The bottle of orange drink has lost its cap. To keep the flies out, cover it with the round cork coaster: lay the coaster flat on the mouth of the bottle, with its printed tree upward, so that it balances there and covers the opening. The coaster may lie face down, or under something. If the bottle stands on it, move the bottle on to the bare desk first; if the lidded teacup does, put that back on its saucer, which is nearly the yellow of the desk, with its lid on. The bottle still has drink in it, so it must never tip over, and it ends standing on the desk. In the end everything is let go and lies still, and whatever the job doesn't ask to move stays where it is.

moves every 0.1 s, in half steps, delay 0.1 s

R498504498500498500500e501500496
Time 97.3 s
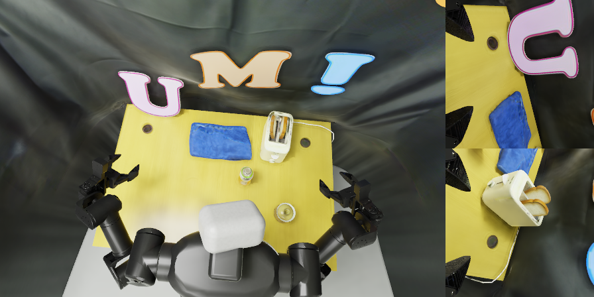C570 R620785322473557578594499534093e578780223 L404785341538556573588501453093e420777228

R489516495498492498500e504498485
R478534489496482497500e510494470
R465550482496474497500e515490456
R458564471494470499500e517486443
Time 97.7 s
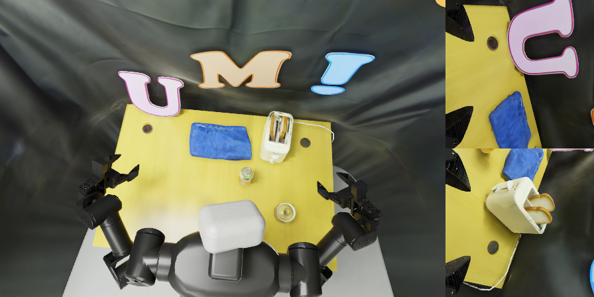C570 R616789321467558575591497542093e580779219 L404785341538556573588501453093e420777228

R449570460494466501500e520480435
R445570449499466504500e523474429
R444566439501466508500e525468424
R447560428502470512500e527462424
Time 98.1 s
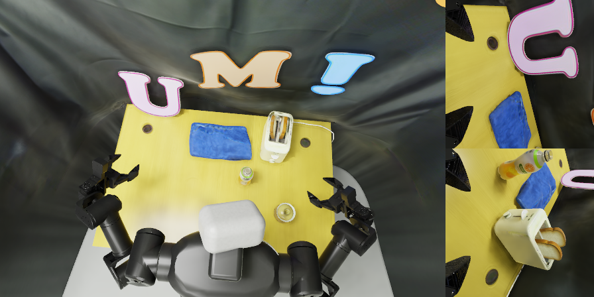C570 R605801314449557564577498563093e584775207 L404785341538556573588501453093e420777228

R452546423504476514500e527456426
R460534420506482517500e525452430
R472522423508488517500e526450436
R487514427508494517500e525450444
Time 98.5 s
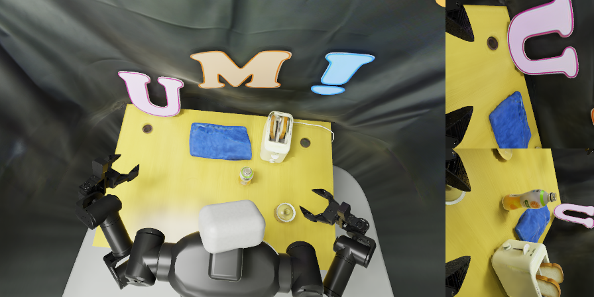C570 R595807300433547558566500575093e589766192 L404785341538556573588501453093e420777228

R496506434508498515500e522452453
R505502443508502513500e519456461
R510498454505504511500e516464470
R512498466503506508500e511472478
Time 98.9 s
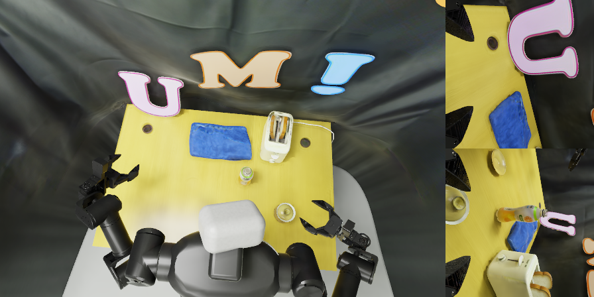C570 R595806288429535561565501576093e593758184 L404785341538556573588501453093e420777228

R507500479e506482485
R501502490e503492494
hold
hold
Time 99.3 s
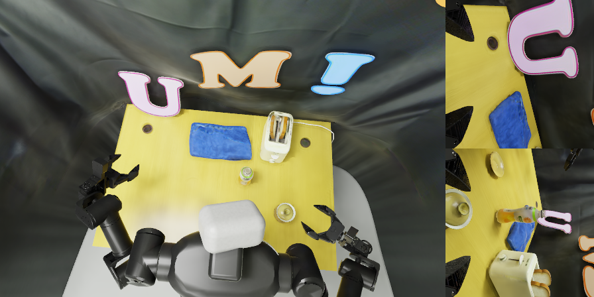C570 R596806284429532563567502574093e595754181 L404785341538556573588501453093e420777228

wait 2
R498504500500498502500e502502504
R492518499503496506500e510506515
R485536496505494507500e517512526
R481554490505490507500e525514535
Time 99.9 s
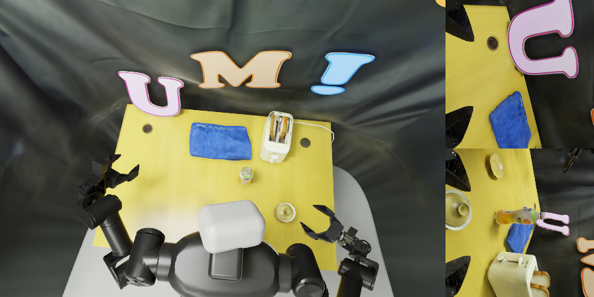C570 R595808284427530562565502576093e596755183 L404785341538556573588501453093e420777228

R482562484505488505500e530516543
R487564477502490504500e528514543
R492560473500492502500e525510539
R499548474498492498500e520506532
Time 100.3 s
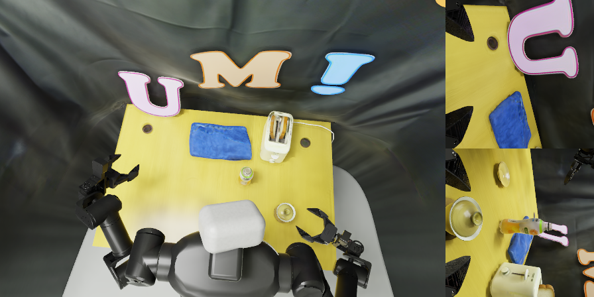C570 R592820280422525558560500580093e601757190 L404785341538556573588501453093e420777228

R502530482498494498500e513504521
R501512494e505502509
R500504500
hold
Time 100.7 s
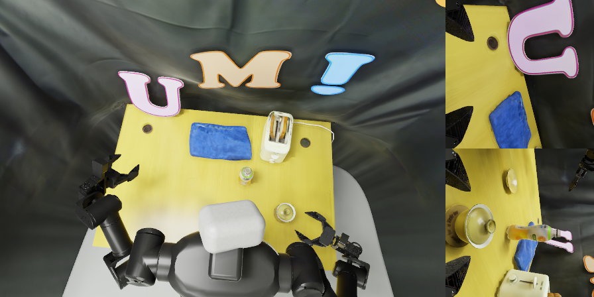C570 R592825277420526555557501582093e604758194 L404785341538556573588501453093e420777228

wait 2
R497510506
R491520511
R486524514
R487520512
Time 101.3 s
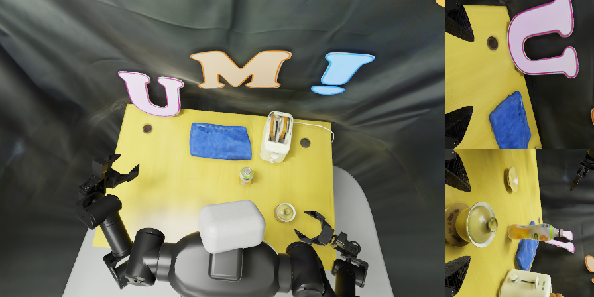C570 R591827279420526555557501582093e603760196 L404785341538556573588501453093e420777228

R486518514
R482518514
R480516515
R481516512
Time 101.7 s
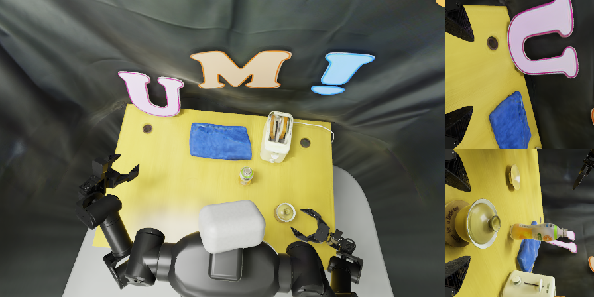C570 R588831281420526555557501582093e602763199 L404785341538556573588501453093e420777228

R483514512
R485514510
R487512510
R487512508
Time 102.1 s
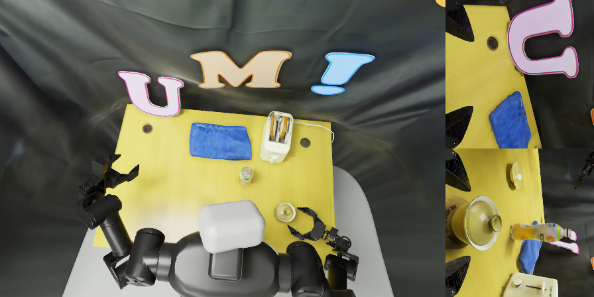C570 R585834284420526555557501582093e600765201 L404785341538556573588501453093e420777228

R489510507
R489508507
R493506505
R492506503
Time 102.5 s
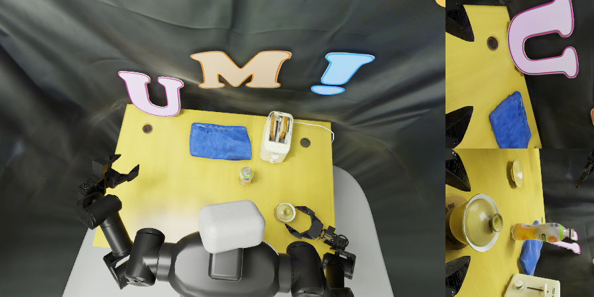C570 R583835285420526555557501582093e599766202 L404785341538556573588501453093e420777228

R491506505
R491504505
R491504505
R491504505
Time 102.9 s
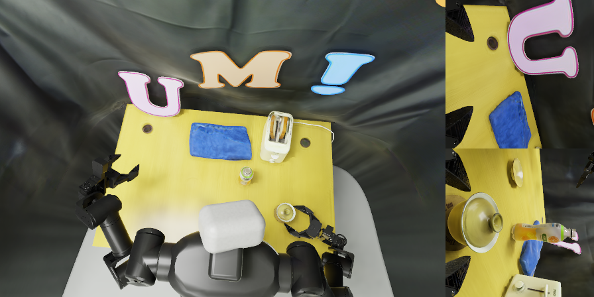C570 R582836286420526555557500582093e598767203 L404785341538556573588501453093e420777228

R491504505
R491504505
R491504505
R491504505
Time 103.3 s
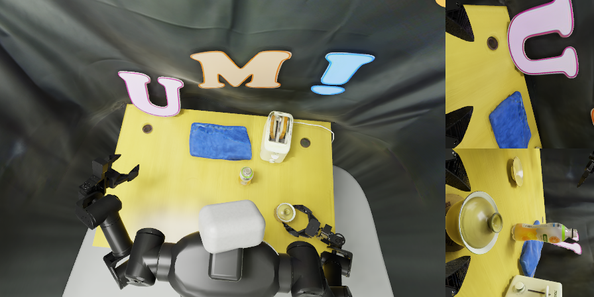C570 R580837287420526555557500582093e598767203 L404785341538556573588501453093e420777228

R491504505
R491504505
R491504505
R494502503
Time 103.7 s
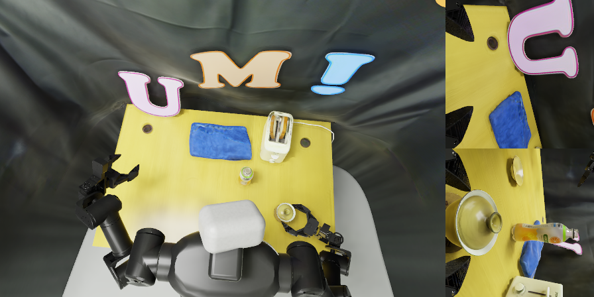C570 R579838288420526555557500582093e597768204 L404785341538556573588501453093e420777228

hold
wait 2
R498500500500500500492
R498500500500500500492
R498500500500500500484
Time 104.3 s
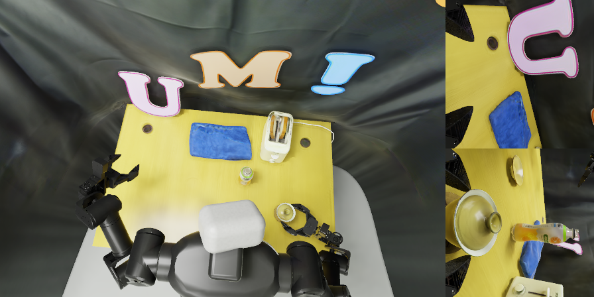C570 R578838288420526555557500582090e597768204 L404785341538556573588501453093e420777228

R500500500500500500484
R500500500500500500484
R500500500500500500484
R500500500500500500484
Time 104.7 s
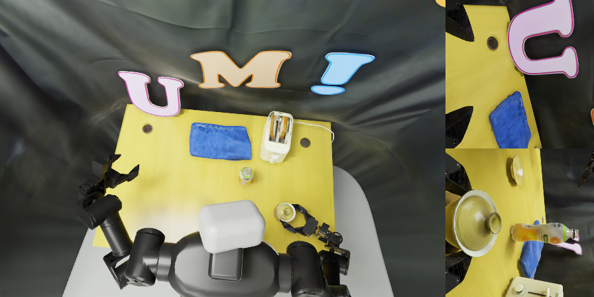C570 R578838288420526555557500582076e597768204 L404785341538556573588501453093e420777228

R500500500500500500492
R500500500500500500492
R500494500500500500492
R500486500
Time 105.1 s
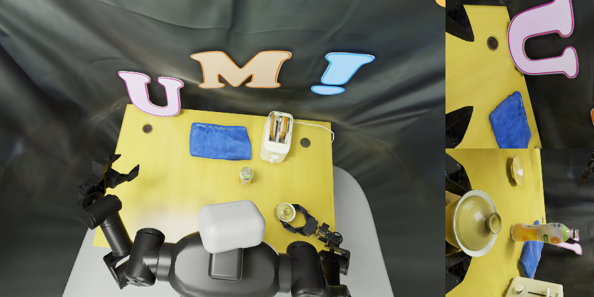C570 R578838288420526555557501582076e597768204 L404785341538556573588501453093e420777228

R500476500
R502470500
R502476500
R504482499
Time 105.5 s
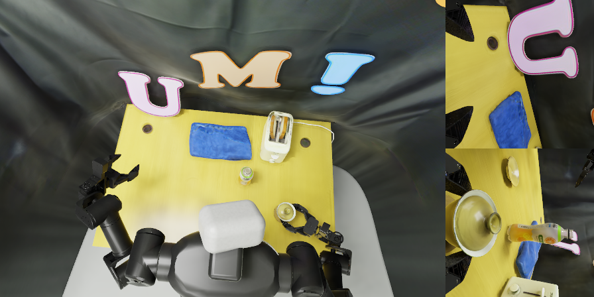C570 R578834288420526555557501582076e598766200 L404785341538556573588501453093e420777228

R504482499
R504486501
R502494500
hold
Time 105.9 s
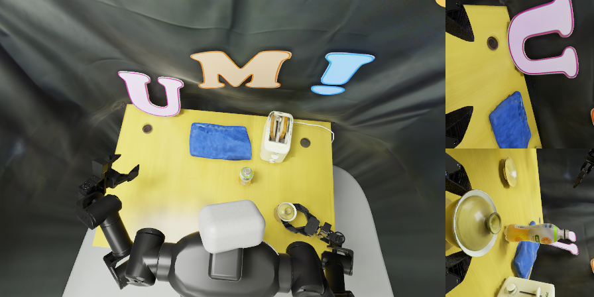C570 R578831288420526555557501582076e599764198 L404785341538556573588501453093e420777228

hold
R502496502
R502496502
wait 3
R481502506500496502490e499504504
R425504516499482504490e497514521
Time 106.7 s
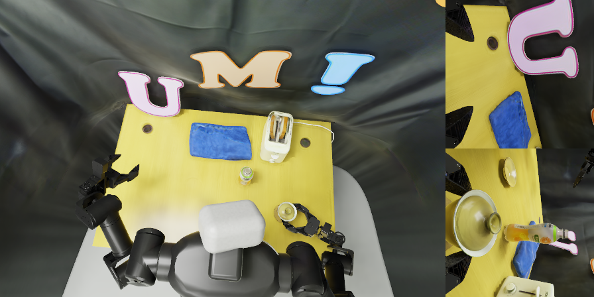C570 R578831288420526554557501582076e599764199 L404785341538556573588501453093e420777228

R356504524497464508490e493524541
R304494525499448510490e490534562
R280484514501438508490e488536576
R280478496504434503490e486532582
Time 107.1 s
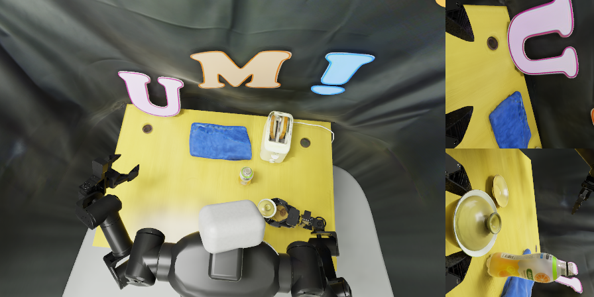C570 R548832291407523530532505595076e598768207 L404785341538556573588501453093e420777228

R301474477508436499490e486526580
R338476464507444495490e489518572
R385482464507456495490e491512558
R432490474506472497490e495506537
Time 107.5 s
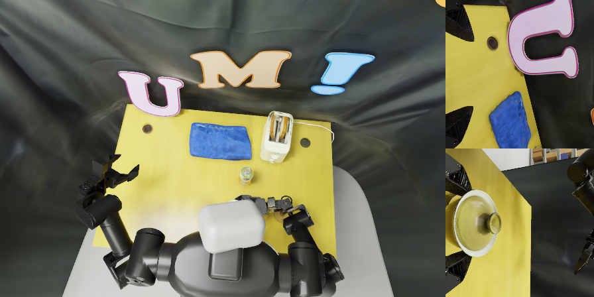C570 R512828286403524491491502600076e596773221 L404785341538556573588501453093e420777228

R472496489502488498490e498502516
R491498495
hold
hold
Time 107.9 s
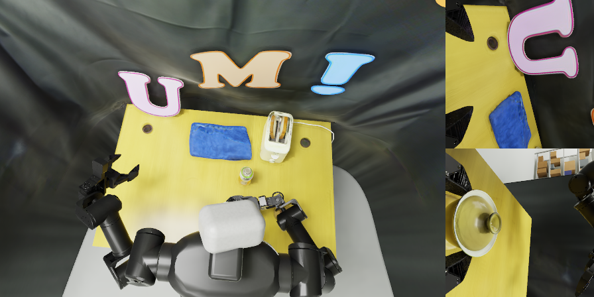C570 R506827284405526483483501598076e595774225 L404785341538556573588501453093e420777228

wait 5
R494508499
R490514497
R486516498
R488514500
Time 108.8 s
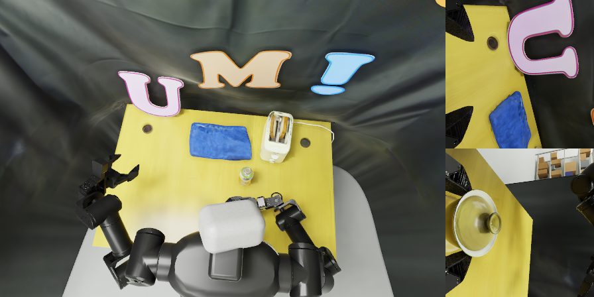C570 R504829283405526482482501598076e594774225 L404785341538556573588501453093e420777228

R490512499
R494508501
R494508501
R494510503
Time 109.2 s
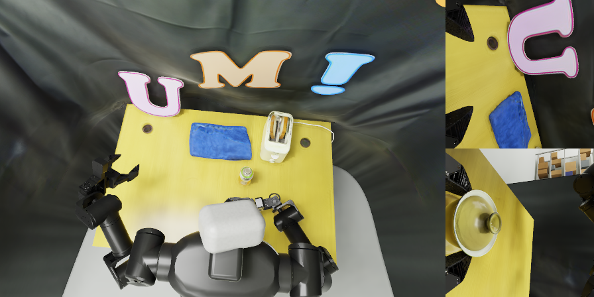C570 R503831283405526482482501598076e593775226 L404785341538556573588501453093e420777228

R494510501
R494510501
R494508501
R496508501
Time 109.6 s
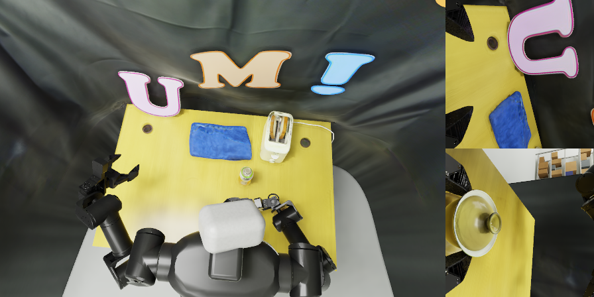C570 R502833283405526482482501598076e591776227 L404785341538556573588501453093e420777228

R496508501
R496508501
R494508501
R494508503
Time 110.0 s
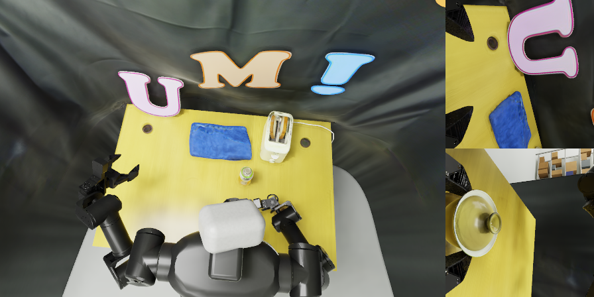C570 R501835283405526482482501598076e590776227 L404785341538556573588501453093e420777228

R496506502
R498506502
R498508502
R498510502
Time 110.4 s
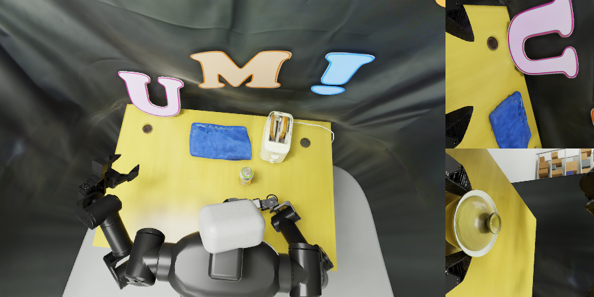C570 R501836283405526482482501598076e589777228 L404785341538556573588501453093e420777228

R498508502
hold
hold
hold
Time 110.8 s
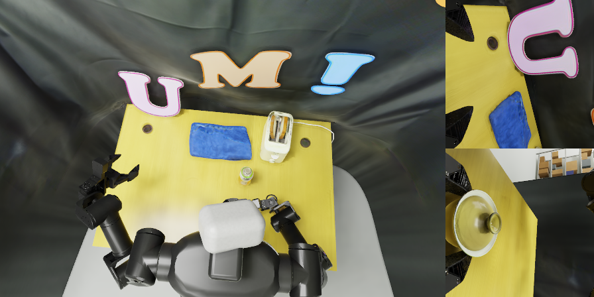C570 R501838283405526483482501598076e588777229 L404785341538556573588501453093e420777228

hold
R500500500500500500517
R500500500500500500517
R500500500500500500514
R500500500500500500507
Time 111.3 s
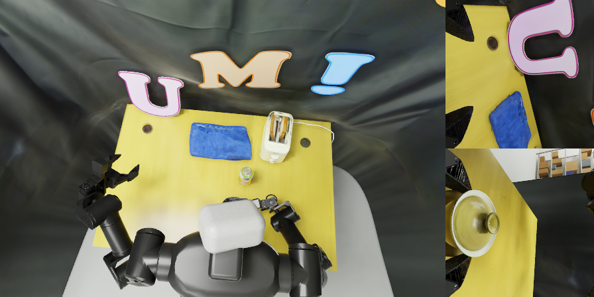C570 R500838283405526483482501598088e588777229 L404785341538556573588501453093e420777228

hold
hold
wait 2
R512496500
R523494503
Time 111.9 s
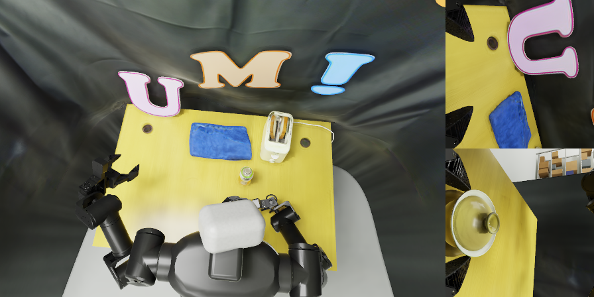C570 R501837283405526482482501598093e588777229 L404785341538556573588501453093e420777228

R529492506
R529490506
R529488506
R529488504
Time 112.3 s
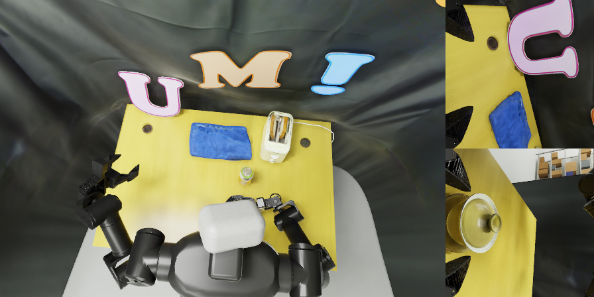C570 R506836284405526482482501598093e591776229 L404785341538556573588501453093e420777228

R521492503
R518490502
R520484501
R525480503
